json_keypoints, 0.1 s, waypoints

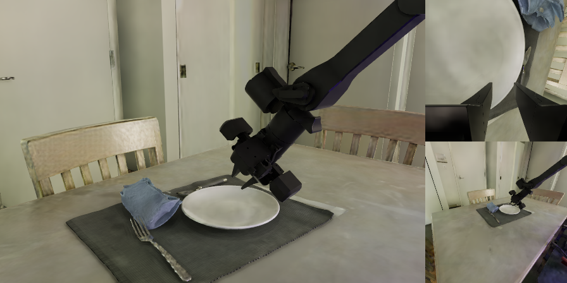R 505 -29 75, 63 1 -78, 78 4 63, 27. Camera 99 504 320, 65 -72 -24, -74 -67 0
{"arm": {"points": [430.3, -29.9, 169.1, 486.8, -29.9, 60.6, 523.8, -28.2, 90.3]}}

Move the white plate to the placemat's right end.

{"arm": {"points": [375.6, -13.5, 161.0, 430.2, -12.2, 51.5, 468.0, -8.1, 80.9]}}
